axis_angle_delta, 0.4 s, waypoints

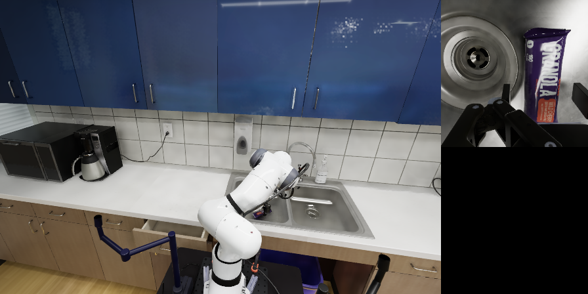R 644 -132 75, 0 0 -100, -80 -59 0, 72. Camera -556 -90 1069, 90 18 -40, 20 -98 0

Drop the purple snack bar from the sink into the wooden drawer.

gripper: 1.1
